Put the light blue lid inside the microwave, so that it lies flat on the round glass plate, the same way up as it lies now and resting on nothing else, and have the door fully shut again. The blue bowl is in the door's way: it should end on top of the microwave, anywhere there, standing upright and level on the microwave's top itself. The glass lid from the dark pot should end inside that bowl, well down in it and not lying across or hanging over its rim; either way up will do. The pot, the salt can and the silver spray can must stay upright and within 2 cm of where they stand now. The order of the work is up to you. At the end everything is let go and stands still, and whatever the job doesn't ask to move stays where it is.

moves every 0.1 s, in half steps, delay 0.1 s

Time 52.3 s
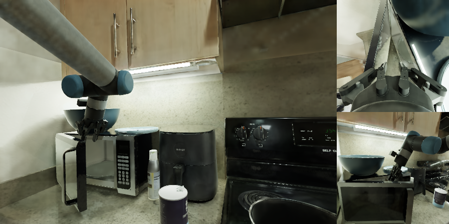C500 R413533435467591526563501577022

R474498475
R474498475
R475498473
R476498476
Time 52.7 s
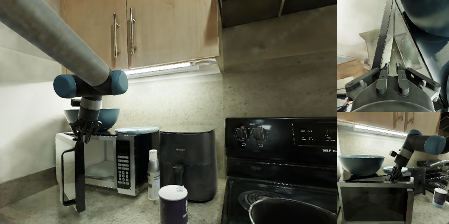C500 R409533431467591526563501577019

R476498476
R476498476
R475498473
R475498473
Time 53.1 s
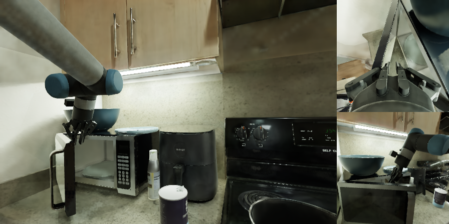C500 R405533427467591526563501577019

R475500473
R475500473
R475500473
R474498475
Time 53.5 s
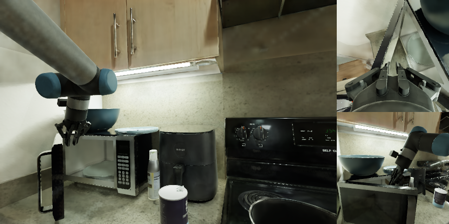C500 R401533423467591526563501577019

R474498478
R472498478
R472498478
R472500478
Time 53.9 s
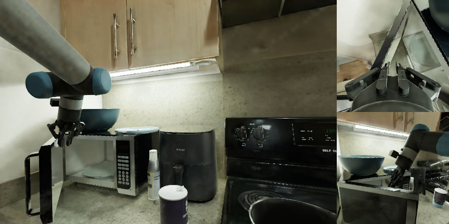C500 R396533419467591526563501577019

R473500479
R473500479
R472498481
R469498481
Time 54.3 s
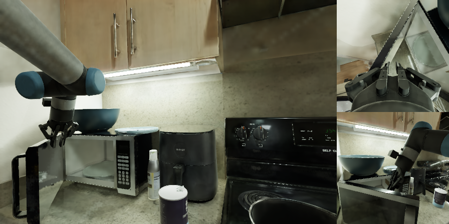C500 R391533416467591526563501577019

R469498481
R469500481
R470500482
R469500484
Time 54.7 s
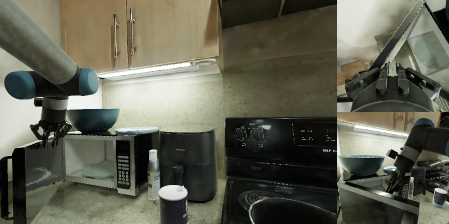C500 R386533413467591526563501577019

R469498484
R469498484
R469500487
R468500488
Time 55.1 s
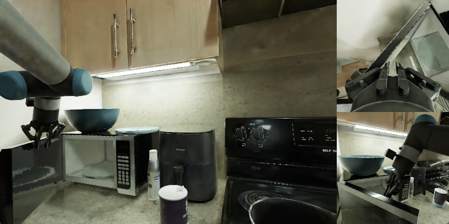C500 R380533411467591526563501577019

R468500488
R468500488
R468502488
R468502488
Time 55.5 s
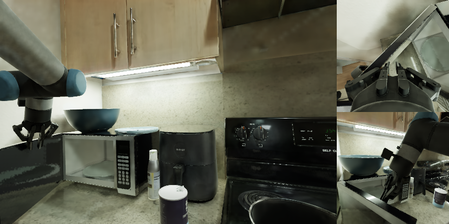C500 R375533409467590527563500577019

R467502490
R467500492
R466500494
R467500495
